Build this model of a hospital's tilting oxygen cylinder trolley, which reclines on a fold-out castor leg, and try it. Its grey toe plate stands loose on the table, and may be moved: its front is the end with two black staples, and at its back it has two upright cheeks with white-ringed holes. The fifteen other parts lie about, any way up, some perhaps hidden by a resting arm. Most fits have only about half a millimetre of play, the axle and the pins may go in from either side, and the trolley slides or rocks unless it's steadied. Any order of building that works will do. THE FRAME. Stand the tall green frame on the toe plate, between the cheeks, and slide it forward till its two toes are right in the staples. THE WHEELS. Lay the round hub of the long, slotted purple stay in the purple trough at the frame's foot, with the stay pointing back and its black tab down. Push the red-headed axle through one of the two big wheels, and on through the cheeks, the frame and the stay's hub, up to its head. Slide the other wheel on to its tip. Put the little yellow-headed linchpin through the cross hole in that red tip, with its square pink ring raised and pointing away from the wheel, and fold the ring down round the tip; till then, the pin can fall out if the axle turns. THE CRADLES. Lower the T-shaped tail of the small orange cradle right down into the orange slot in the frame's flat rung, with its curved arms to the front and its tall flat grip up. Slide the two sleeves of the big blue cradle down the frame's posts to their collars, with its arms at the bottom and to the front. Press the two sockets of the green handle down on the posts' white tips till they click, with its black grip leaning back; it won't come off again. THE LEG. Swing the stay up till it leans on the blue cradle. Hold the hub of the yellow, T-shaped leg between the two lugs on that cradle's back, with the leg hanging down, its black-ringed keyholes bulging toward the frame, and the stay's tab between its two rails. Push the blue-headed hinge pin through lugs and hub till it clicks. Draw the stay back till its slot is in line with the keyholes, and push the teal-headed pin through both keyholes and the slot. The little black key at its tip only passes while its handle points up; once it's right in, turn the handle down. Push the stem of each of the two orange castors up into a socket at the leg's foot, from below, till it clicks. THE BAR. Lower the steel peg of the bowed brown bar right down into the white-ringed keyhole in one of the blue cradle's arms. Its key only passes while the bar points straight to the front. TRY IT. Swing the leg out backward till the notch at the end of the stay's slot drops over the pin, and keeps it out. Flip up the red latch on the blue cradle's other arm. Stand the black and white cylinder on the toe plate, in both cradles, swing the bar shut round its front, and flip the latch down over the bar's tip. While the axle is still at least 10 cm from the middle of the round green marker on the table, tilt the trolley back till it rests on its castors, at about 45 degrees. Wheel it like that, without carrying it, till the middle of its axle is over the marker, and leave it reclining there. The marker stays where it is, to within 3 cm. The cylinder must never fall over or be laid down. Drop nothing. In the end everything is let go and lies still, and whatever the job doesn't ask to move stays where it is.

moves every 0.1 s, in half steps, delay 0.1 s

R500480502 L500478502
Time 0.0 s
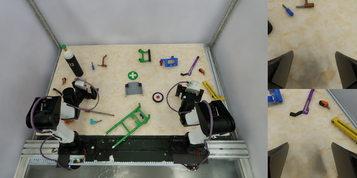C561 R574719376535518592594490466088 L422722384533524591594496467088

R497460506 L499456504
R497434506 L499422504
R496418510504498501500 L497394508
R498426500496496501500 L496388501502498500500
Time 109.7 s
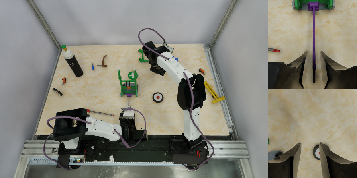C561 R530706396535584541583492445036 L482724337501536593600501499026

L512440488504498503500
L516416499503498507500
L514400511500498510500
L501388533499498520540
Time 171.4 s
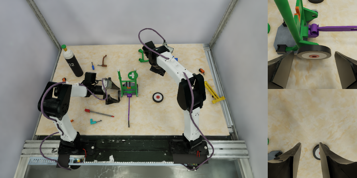C561 R530706396535584541583492445036 L468725369596526502502500400087

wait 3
L490496498500500502500
L480492499
L466486494501502506500
L456478495505502509500
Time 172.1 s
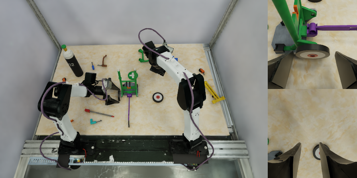C561 R530706396535584541583492445036 L467726367596527501501498400087

L449464491508504513500
L448456485512506516500
L446456471511508520460
L444464456510510526460
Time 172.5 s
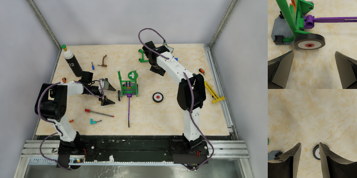C561 R530706396535584541583492445036 L460723365594534500500499400077

L439470441509514532460
L435472430510518538480
L430474423509520542485
L432478422507522544495
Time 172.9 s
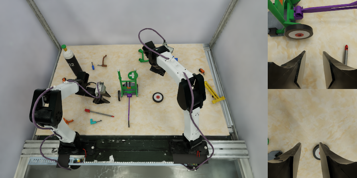C561 R530706396535584541583492445036 L452721357587549496494503400030

L443484438504518535500
L451492443503516531500
L455498452504514527500
L459498455504512525500
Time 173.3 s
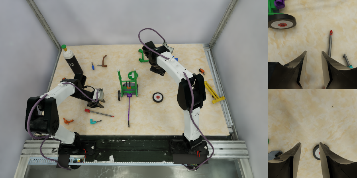C561 R530706396535584541583492445036 L446720350579561491486504401030

L463500455502510523500
L472500461497508516500
L479506466496506512500
L485508471496506510500
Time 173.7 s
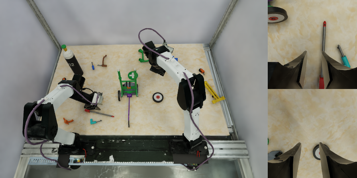C561 R530706396535584541583492445036 L442720346571569490481506402030

L485510469496506510500
L486508473499506508500
L488506476501506508500
L488508476501506506500
